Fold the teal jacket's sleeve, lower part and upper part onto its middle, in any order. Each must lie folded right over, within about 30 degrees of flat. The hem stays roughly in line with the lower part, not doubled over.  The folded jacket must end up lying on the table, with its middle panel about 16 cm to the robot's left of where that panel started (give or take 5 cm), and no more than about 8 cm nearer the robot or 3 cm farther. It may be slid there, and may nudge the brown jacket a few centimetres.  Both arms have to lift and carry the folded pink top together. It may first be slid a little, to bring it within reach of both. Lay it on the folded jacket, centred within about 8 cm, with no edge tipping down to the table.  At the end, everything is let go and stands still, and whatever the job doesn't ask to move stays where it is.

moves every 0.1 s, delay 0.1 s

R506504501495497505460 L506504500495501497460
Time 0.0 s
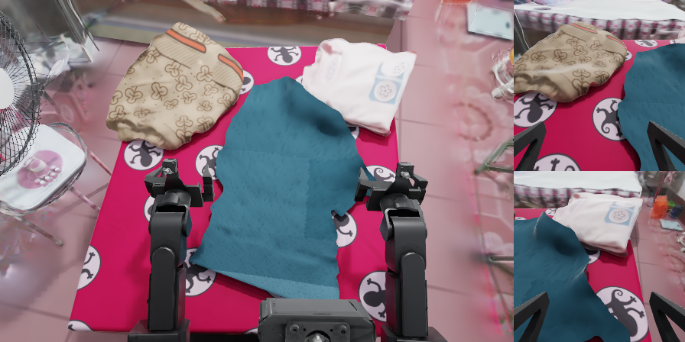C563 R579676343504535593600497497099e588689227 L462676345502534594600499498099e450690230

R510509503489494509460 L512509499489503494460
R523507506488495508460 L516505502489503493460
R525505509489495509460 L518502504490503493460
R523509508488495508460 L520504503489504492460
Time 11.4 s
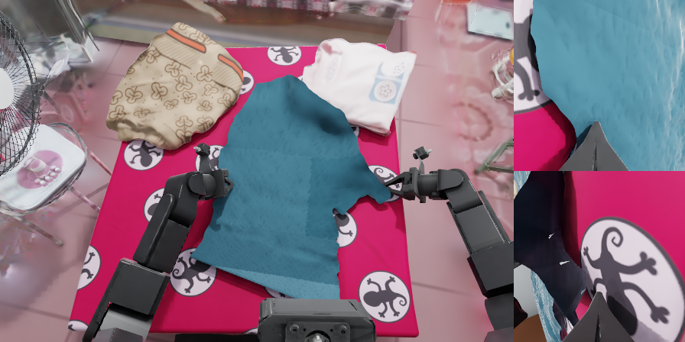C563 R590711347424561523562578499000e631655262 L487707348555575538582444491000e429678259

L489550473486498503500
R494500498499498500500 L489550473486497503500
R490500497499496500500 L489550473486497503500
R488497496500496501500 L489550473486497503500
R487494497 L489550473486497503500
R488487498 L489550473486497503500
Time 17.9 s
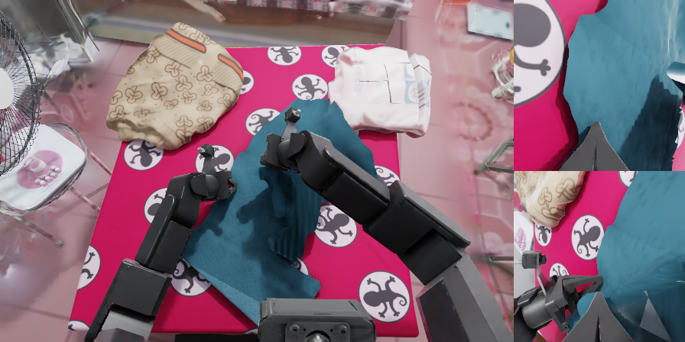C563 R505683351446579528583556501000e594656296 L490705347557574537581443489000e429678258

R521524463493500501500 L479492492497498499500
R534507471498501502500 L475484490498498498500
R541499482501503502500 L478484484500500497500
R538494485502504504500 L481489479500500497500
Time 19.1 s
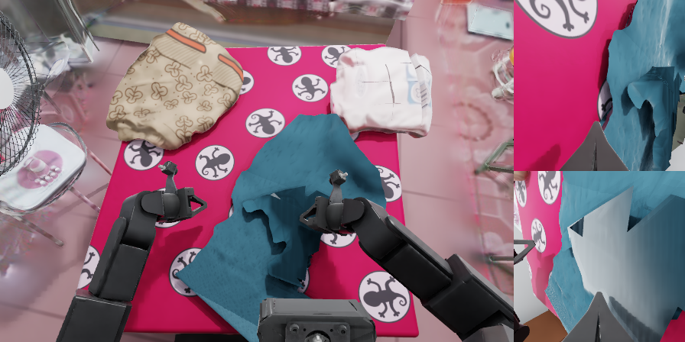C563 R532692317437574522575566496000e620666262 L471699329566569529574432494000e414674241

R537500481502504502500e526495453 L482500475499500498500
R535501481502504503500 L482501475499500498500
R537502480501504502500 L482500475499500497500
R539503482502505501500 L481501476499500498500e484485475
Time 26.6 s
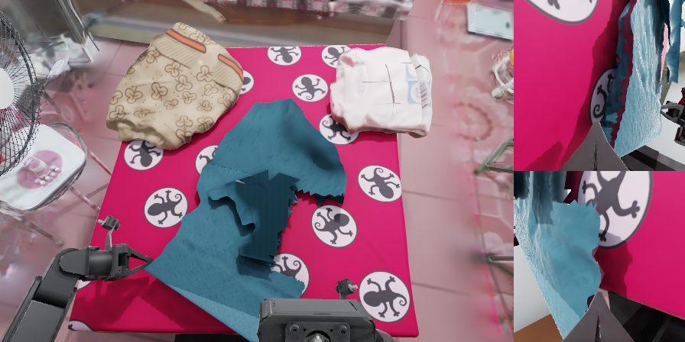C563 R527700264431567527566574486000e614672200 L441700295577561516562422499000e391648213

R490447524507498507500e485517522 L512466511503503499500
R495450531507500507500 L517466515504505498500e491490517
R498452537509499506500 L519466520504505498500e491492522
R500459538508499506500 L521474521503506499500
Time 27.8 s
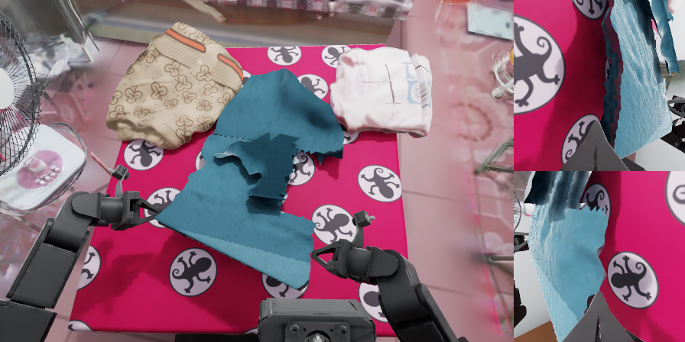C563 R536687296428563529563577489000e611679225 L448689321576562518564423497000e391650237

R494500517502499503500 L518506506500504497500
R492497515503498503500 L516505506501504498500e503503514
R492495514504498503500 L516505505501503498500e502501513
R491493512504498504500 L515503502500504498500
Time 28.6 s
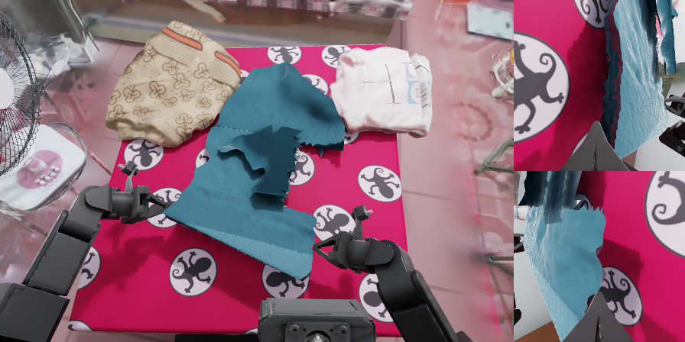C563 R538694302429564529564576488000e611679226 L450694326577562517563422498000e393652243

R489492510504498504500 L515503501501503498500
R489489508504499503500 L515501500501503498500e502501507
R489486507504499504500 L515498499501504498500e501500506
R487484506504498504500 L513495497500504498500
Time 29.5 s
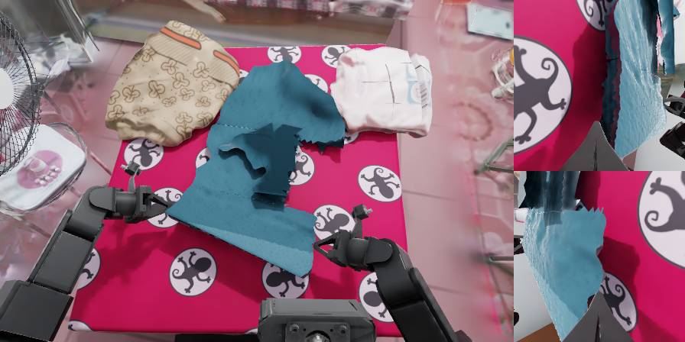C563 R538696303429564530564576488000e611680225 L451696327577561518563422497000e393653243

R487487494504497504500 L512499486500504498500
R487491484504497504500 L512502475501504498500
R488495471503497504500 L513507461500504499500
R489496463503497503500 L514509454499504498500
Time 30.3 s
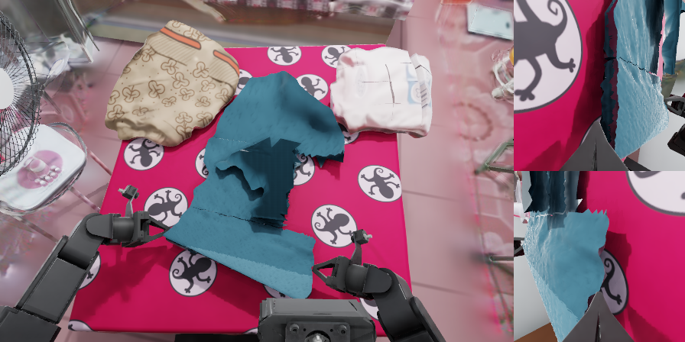C563 R537701289430564532564576488000e612677210 L450702312577562518563423497000e390650232

R479492464502498504500 L508504470500506498500
R474489466503498504500 L505500477501506498500
R471488464502498505500 L502503477500506498500
R468489463502499506500e482495466 L500505476500506498500e500498487
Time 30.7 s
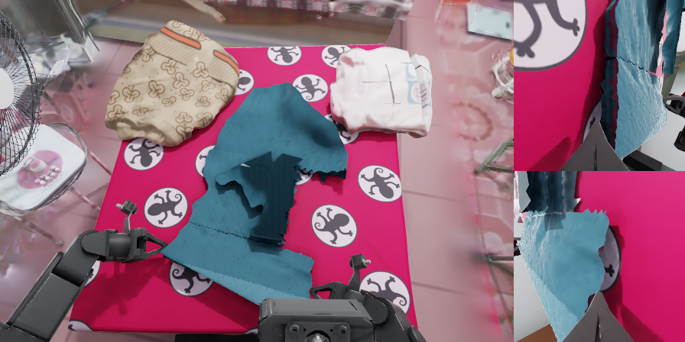C563 R534705275433566534566574487000e610673196 L448705303578561514562422493000e389647226

R467489462501499507500e481494465 L499506476499505498500e500499487
R470488471500500508500 L502505481499503499500
R473488474502499506500 L504505480499504499500
R472488474503500505500 L503504477500506498500
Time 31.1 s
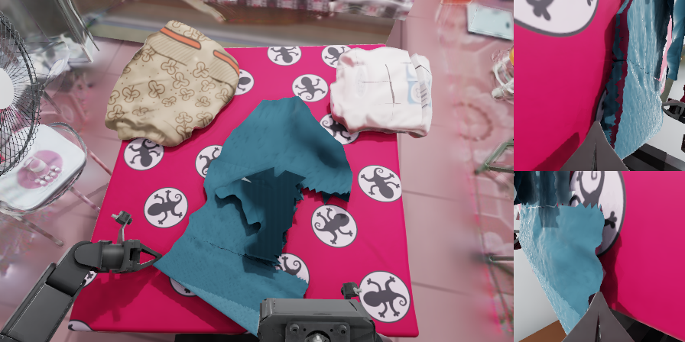C563 R529707264433566535565574485000e606669186 L445708298578561512562422492000e388646223

R470489473501499507500 L502507477499505499500
R472490475500499507500 L502508478498504499500
R478492486502499506500 L506505482499504498500
R481490492502499506500 L506505485498503499500
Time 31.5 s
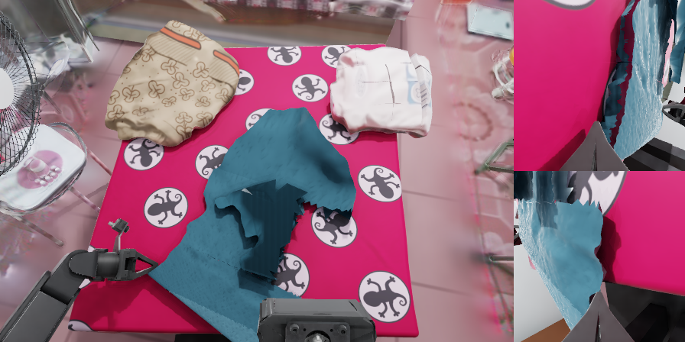C563 R525709253434565537565575484000e605665178 L443710293579561511562422489000e387644221

R494496490501499505500 L494503494498503499500
R505501485502499505500 L481502500499503499500
R512505485501498503500 L480501506
R512509492501499501500 L489487515500501503500
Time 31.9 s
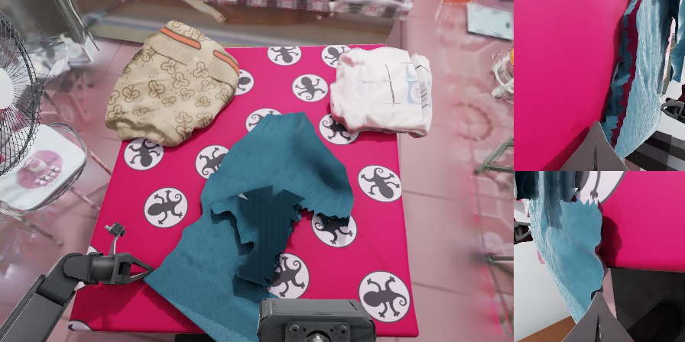C563 R523709248428559537559580487000e606662175 L439711291580560507560421489000e387643222

R508511500502502501500 L498473521501501504500
R504510499501502502500 L504460524503504505500
R504510497501501502500 L514466528504505504500
R504510498501501502500 L521475532505504504500
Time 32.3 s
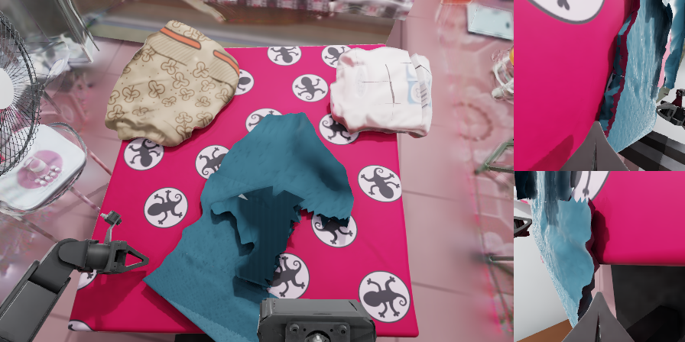C563 R524711249427554542555583489000e608660175 L439702298576564505565424489000e386641226

R505511498501502502500 L525482532504504504500
R505509498 L521487519502504501500
R505509497500501501500 L520490520503503502500
R503506500501501503500 L520494524501502505500
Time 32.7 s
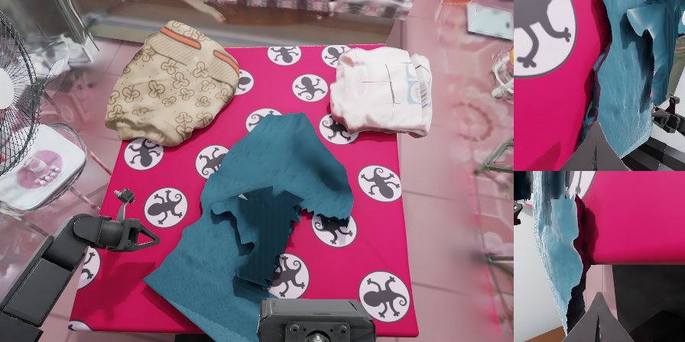C563 R524713248426550545552585490000e608660175 L445699307572569504569429487000e387645234

R505509499501501502500 L530488532503504502500
R505507501 L522488522504504501500
R505506501501501501500 L518493520503502502500e505502524
R504504503502502503500e499500499 L520497523501502505500e507503530
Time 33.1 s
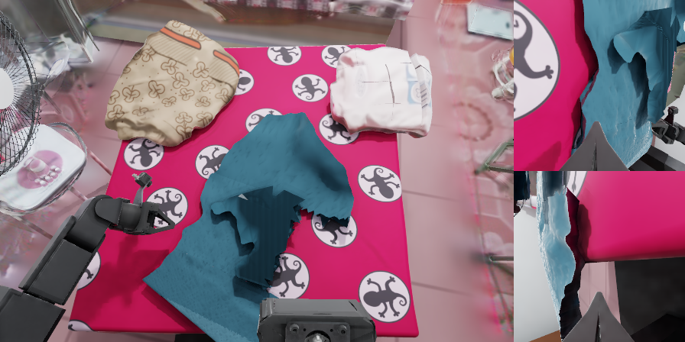C563 R524715248425547547548587490000e608660175 L455698315570571503570431484000e391650244

R505506502502502502500 L524492532502503505500
R505506502 L518492524503502501500
R502503500 L517499520501502502500
L517504523500501505500e511501531
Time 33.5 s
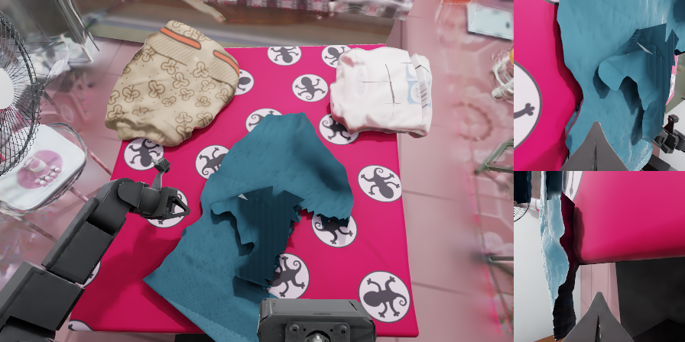C563 R525717247425545548547588492000e609660175 L462697323566575501574436481000e396652254

R501499502 L525497534502502504500e515501540
R501499502 L516496522502502503500
L514506518501501503500
L516517518500501505500
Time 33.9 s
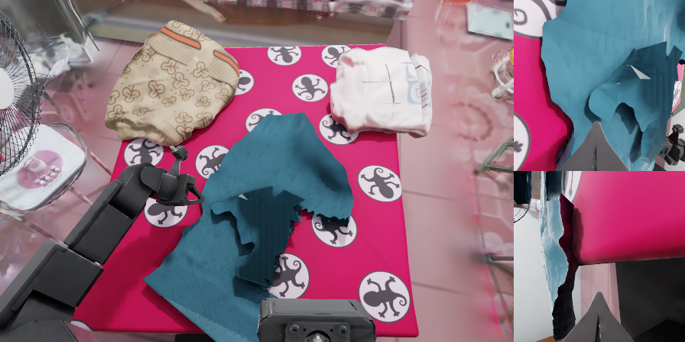C563 R525717248425545549547588491000e609660175 L470697332563577502576439477000e401653264

L524516525500501504500
L517506518e512497524
L503508509e501493512
L493513503
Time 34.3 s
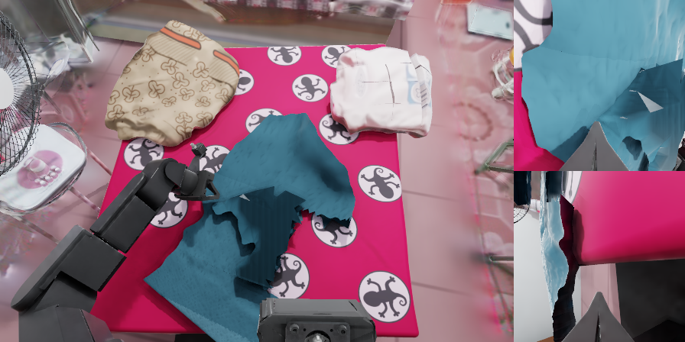C563 R525717248425545549547588491000e609660175 L479703337561579501577441476000e407656271

L487520499
L486521495
L486523491
L486521491497499502500
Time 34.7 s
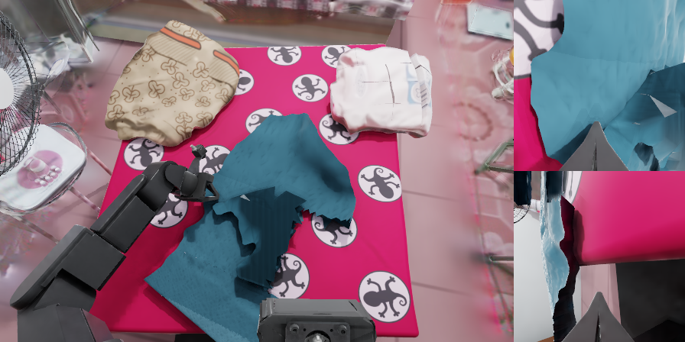C563 R525717248425545549547588491000e609660175 L478706338562578503576441472000e407655272

L484524490496498503500
L483527489495497503500
L482529487494497504500
L481531486494497504500
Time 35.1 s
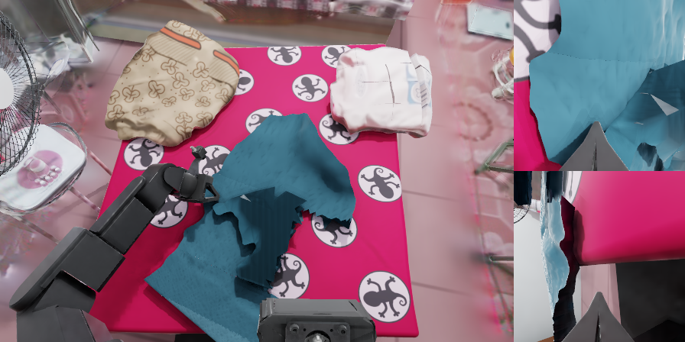C563 R525717248425545549547588491000e609660175 L478707338563578503575441470000e407656271

L480533485494497505500
L479535484493496505500
L478537483492496505500
L477538483492496506500
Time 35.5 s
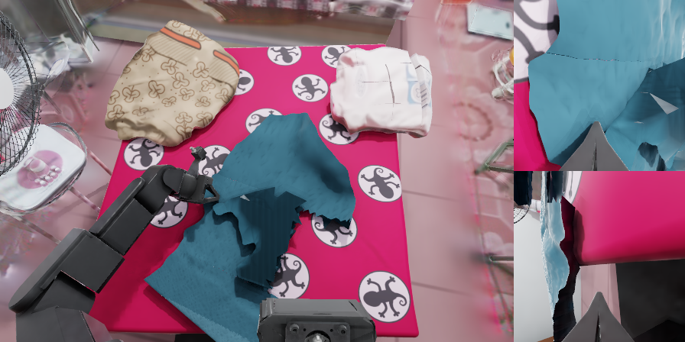C563 R525717248425545549547588491000e608660175 L478707338564576504573440468000e406656270

L477538483491496506500
L477538483491495506500
L477538483491495506500
L477538483490495507500
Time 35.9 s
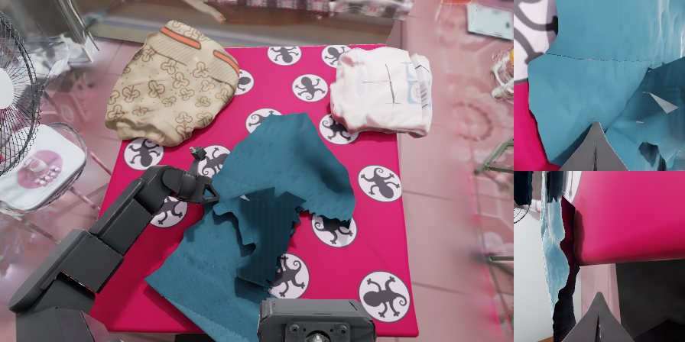C563 R525717248425545549547588491000e608660174 L478707338565576505573440467000e406656270

L477538483490495507500
L478538483491495506500
L478537483491495506500
L477538482490495507500
R487499504 L477538483490495507500
R474498509 L478537483491495506500
R475484506 L478537483491495506500
R482471502503499503500 L478538482490496507500
R490461498503499502500 L478538482490496507500
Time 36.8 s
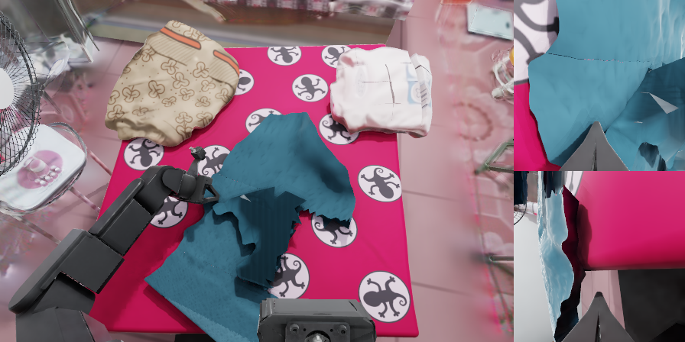C563 R520715250427547550548587488000e603662172 L478707338565576505573440468000e406656270

R491456495502498502500 L478537483491496506500
R491463498503498503500 L478538483491496506500
R492462505503498503500 L478538482490495507500
R494460509502498502500 L478538482490496507500
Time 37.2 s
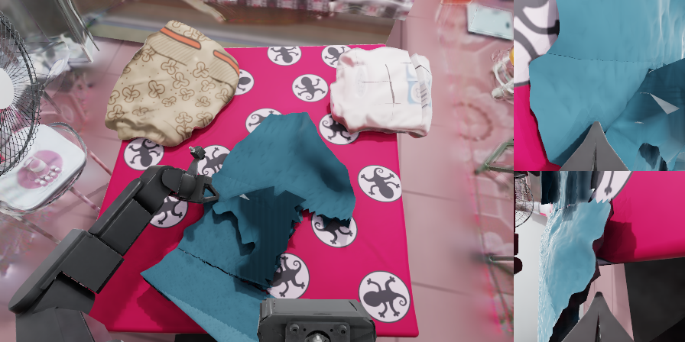C563 R519706248427549548549586487000e602659169 L478707339565576506573440468000e406656270

R494459511505500503500 L478538481490496507500
R496458517505500503500 L478538481490496507500
R499460519 L479537481490496506500
R500464520504500502500e491507502 L479537481490496506500
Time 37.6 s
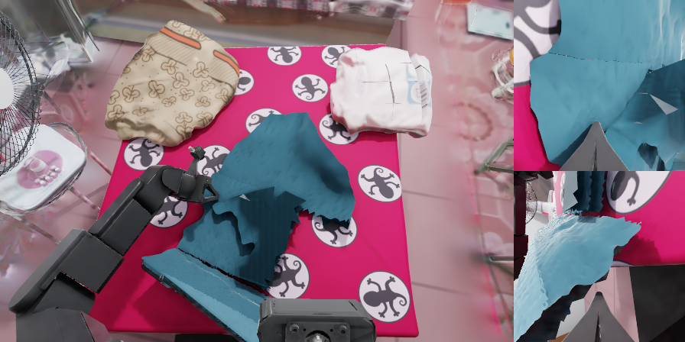C563 R519695251427550546549586486000e601660169 L478707339565576506573440468000e406656270

R504465528506500500500e489514508 L479537481490496507500
R508468533504500498500 L479538481490496507500
R508472532506500499500 L479537481491496506500
R509475534507500499500 L479537481491497506500
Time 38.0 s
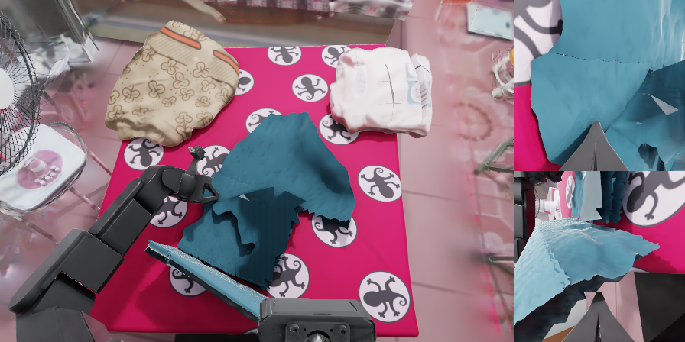C563 R521685259426549546550586488000e597665174 L478707339565576506573440468000e406656270

R511483533502499497500 L479537481490497506500
R510483532505501498500e490522524 L479537481490496507500
R510485535506501498500e490521526 L485527485493497505500
R512495532501499497500 L490517489495499503500
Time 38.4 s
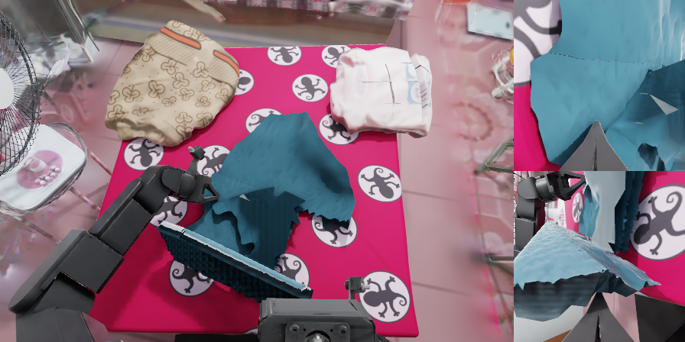C563 R524682267427553543553584486000e596673184 L478707339565576506573440468000e406656270

R510493532505500497500 L490517489495499503500
R510500529504500497500 L496508493498500502500
R511510525499498497500 L501498497500501500500
R514515532501499495500 L497486505
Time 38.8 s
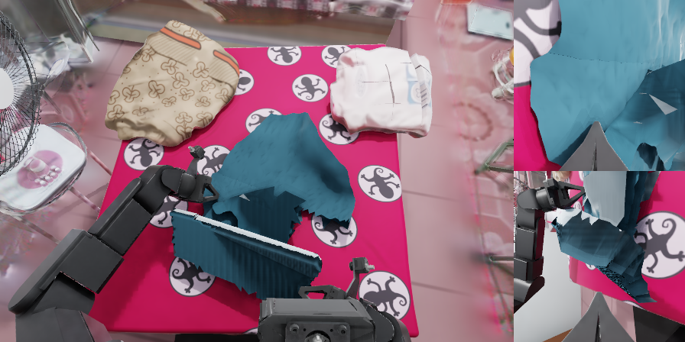C563 R527681278427553543554583489000e595679192 L478707339565576506573440468000e406656271

R514517529501500494500e503508524 L492475512
R511519518499499495500e502504514 L490470519
R510520520500500496500 L497474525505498500540
R509522522500499496500 L502484525507496500540
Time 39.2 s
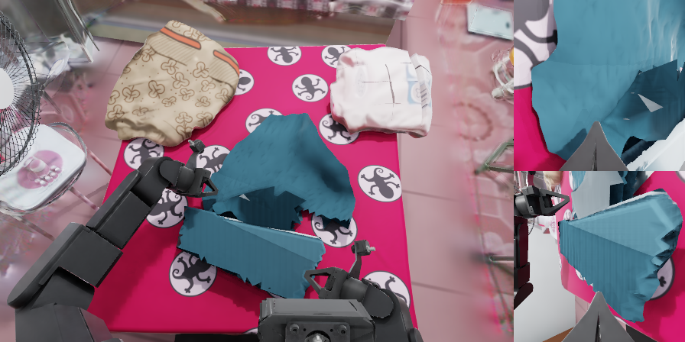C563 R531687286429556543558581490000e596681200 L477700342565576504573440468010e407654273

R508522518499499496500 L507492523507496500540
R509519514499500496500 L511492523507497499540
R508499506 L511490524507497499540
R508482503 L508491524506497500540
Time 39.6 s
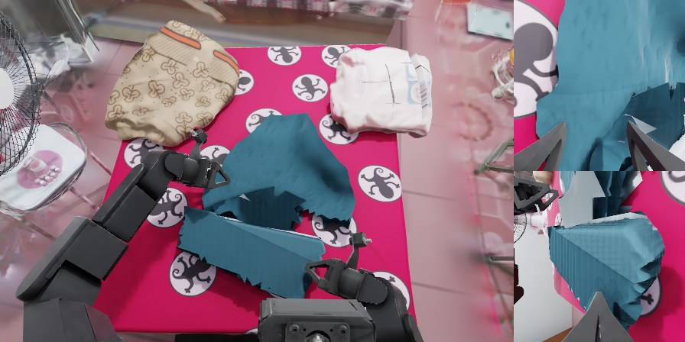C563 R532693290430559541560579488000e596682203 L481700348565575512574442466067e409655276

R502474510509494494500 L508492524506497500525
R496476516514488490500 L509493524507496500511
R492486516513486488500 L508495523506496500500
R490488516513486489500e510502539 L509494522506497500500
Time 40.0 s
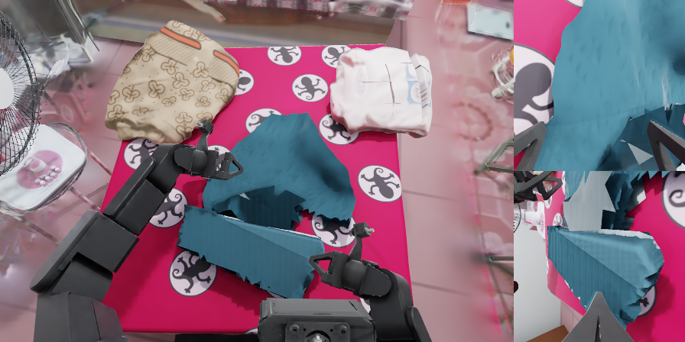C563 R533686295434562542569572502000e600683213 L486698356565573522575445464099e414656280

R489493514511486488500e508501537 L509492524506497500500
R490498516510488488500 L509492523506497500500
R489503516510487487500 L509493522506497500500
R492506516510487486500 L510494521506498500500
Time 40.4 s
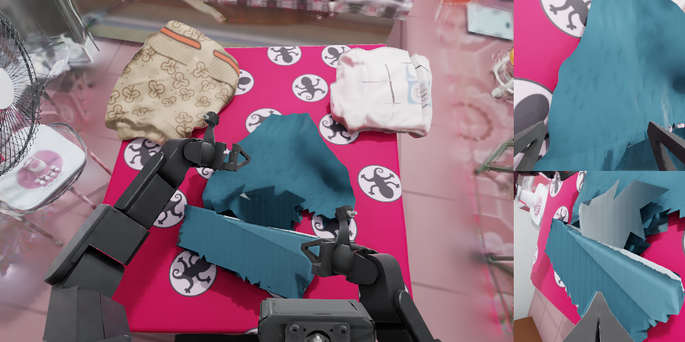C563 R529683299435565540576561523000e602684225 L490697363564571530576447463099e418657283

R490507515510487487500 L510495521506498500500e515503510
R492508516510488487500 L510495522506497500500e515503510
R491510514510488487500 L511493523505496499500
R492510516510488486500 L507491523506496500500
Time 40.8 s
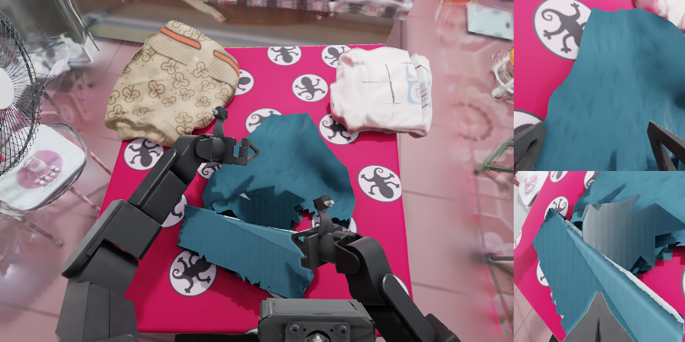C563 R524683305439569539578544544000e604683238 L496697369564568536577449461099e424659286

R493510514509489486500e510488537 L507490524507497500500
R495509514509490488500e509488534 L507493520505498500500
R498508510507492490500 L503494516503497500500
R499509510505494491500 L502494514504498500500
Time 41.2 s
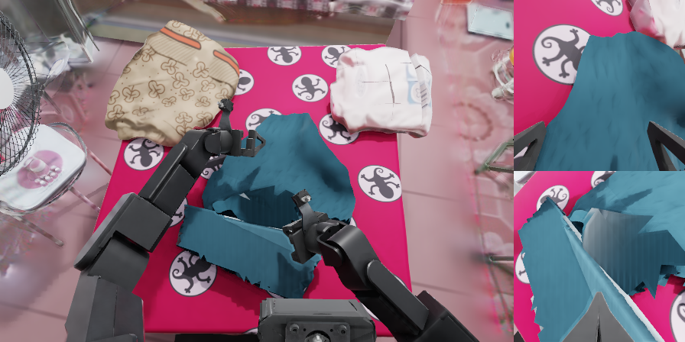C563 R519685309443572540576526560000e606680250 L500695376563564544578451460099e428659289

R498507508506493491500 L502494513504498500500
R500506510506494491500 L502495512503498500500
R500506507505495492500 L503493511503499500500
R502507508507494491500 L502494512504498501500
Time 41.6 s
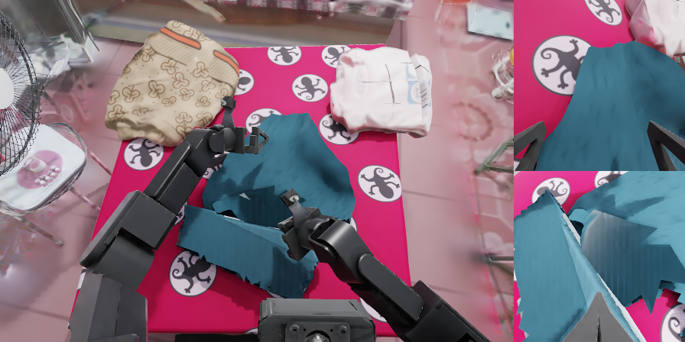C563 R517686312446574540572515568000e606678255 L502695379563562547578452460099e430659290

R501506507507491489500e509486523 L501493512505498501500
R503506508507493490500e510485523 L503494509504499500500
R505504508505496493500 L500495507503499501500
R505506503501499496500 L499495505
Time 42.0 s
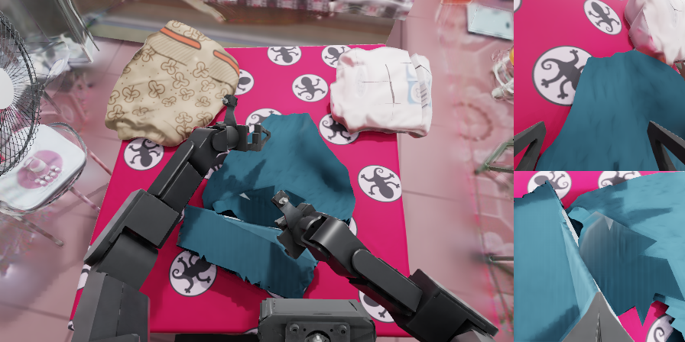C563 R516686313449575542566503575000e607675261 L503695381562559552579454459099e432659291

R505505503501500497500 L499495504
R505504503501500497500 L499495504
R505504503500500497500 L499495504
R505504503 L499495504
R504503503 L499495504
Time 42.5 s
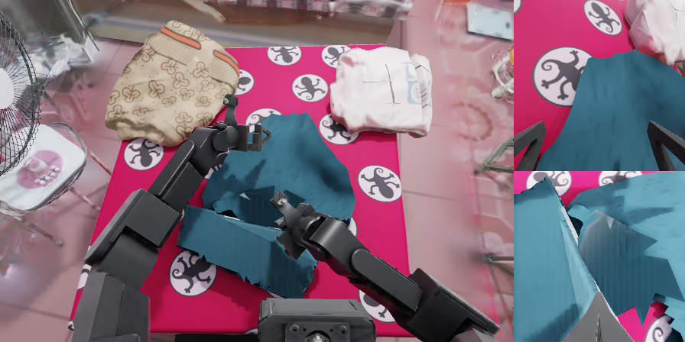C563 R516687313450576542566502575000e608675262 L503694382561559552579454459099e432659291

R503502502 L499497502
hold
hold
hold
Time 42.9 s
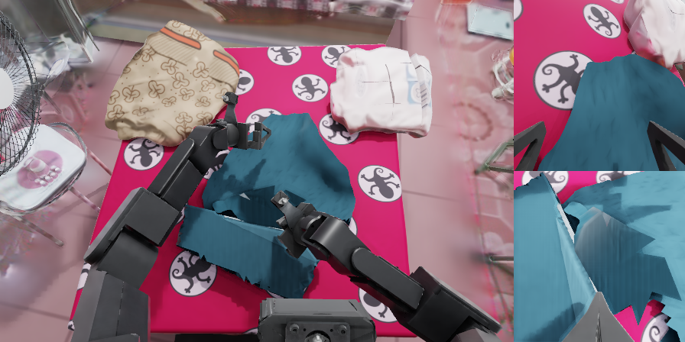C563 R517688314451577542566501575000e608674262 L503693383561559552579455459099e433658292

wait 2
R500511500 L504508509
R500522500 L509516517
R502526498 L510522517
R502525494 L508524511
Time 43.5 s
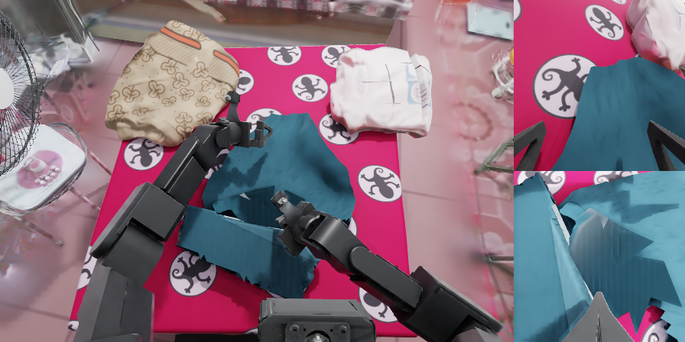C563 R517692316451576544566499575000e609674262 L506697387562558553579455458099e436657295

R506531489 L502523504
R511538486 L499520501
R513535486497500498500 L500510500
R514543481494500496500 L505505496
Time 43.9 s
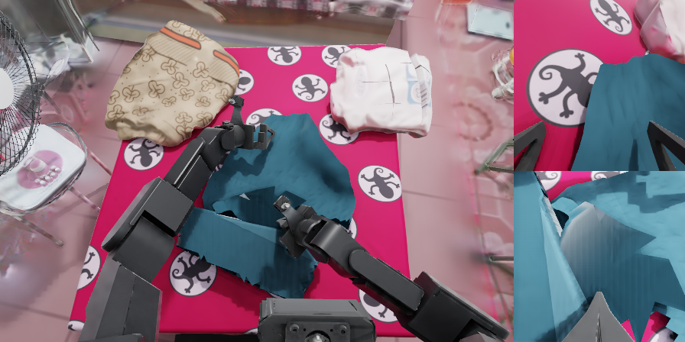C563 R518696317448572547566498575000e611674259 L506704388561559553580455459099e440657297

R515548479493501496500 L509501494
R518555477491501494500 L512500491
R518556476489501493500 L511501491
R518555476488502491500 L511505488
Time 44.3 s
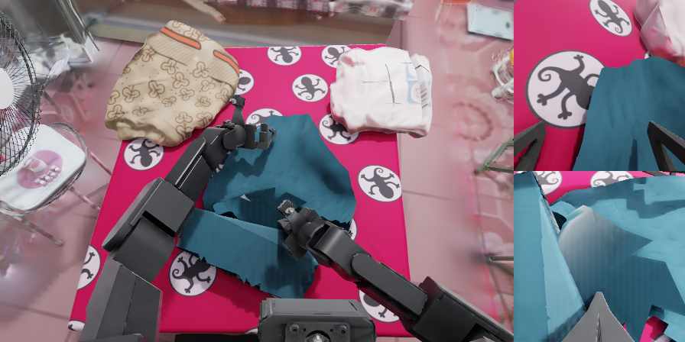C563 R518697317445566551565496576000e613674257 L507702388560559554580456459099e440657296

R518553476487502491500 L511506487
R518553475487501491500 L515505487
R518553475487502491500 L515504488
R518553475487502491500 L515504490
